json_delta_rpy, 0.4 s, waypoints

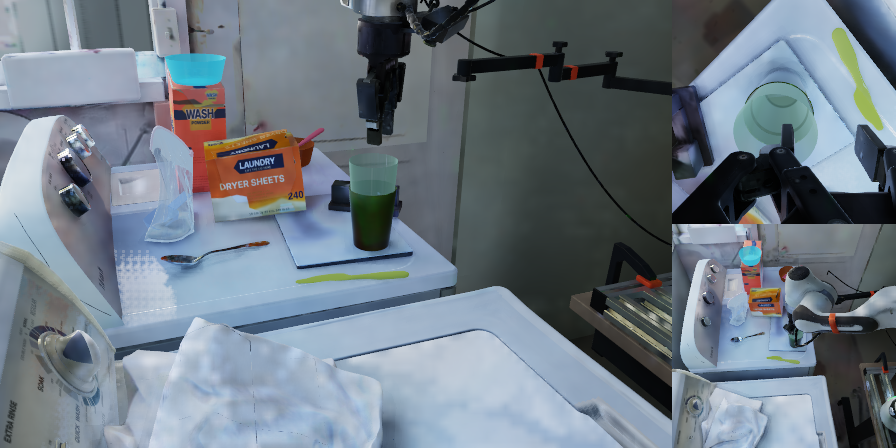R 462 -336 212, -2 -6 -100, 67 74 -6, 44. Camera 817 486 445, -30 -87 -39, -94 33 0

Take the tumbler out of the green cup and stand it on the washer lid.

{"arm": {"position": {"x": 18.6, "y": -19.0, "z": 5.4}, "rotation": {"roll": 0.6, "pitch": 1.8, "yaw": -3.2}, "grip": 0.49}}
